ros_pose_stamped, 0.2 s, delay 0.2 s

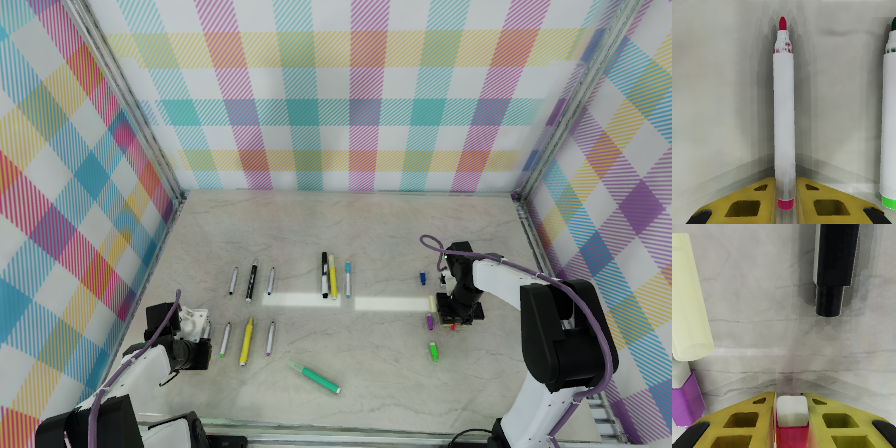R 299 -261 15, -2 2 -100, -1 -100 -2, 11. L 210 357 13, 36 2 -93, 0 -100 -2, 9. Camera -80 4 868, 63 3 -77, 3 -100 -2
right_pose: {position: {x: 0.2993, y: -0.2607, z: 0.0152}, orientation: {x: -1.000, y: 0.004, z: 0.012, w: 0.011}}
right_gripper: {position: 0.0113}
left_pose: {position: {x: 0.2097, y: 0.3566, z: 0.0131}, orientation: {x: -0.983, y: 0.003, z: -0.181, w: 0.010}}
left_gripper: {position: 0.0086}

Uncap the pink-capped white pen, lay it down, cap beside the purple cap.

right_pose: {position: {x: 0.2919, y: -0.2641, z: 0.0115}, orientation: {x: -1.000, y: -0.001, z: 0.020, w: 0.003}}
right_gripper: {position: 0.0000}
left_pose: {position: {x: 0.2049, y: 0.3538, z: 0.0091}, orientation: {x: -0.986, y: 0.001, z: -0.168, w: 0.002}}
left_gripper: {position: 0.0000}
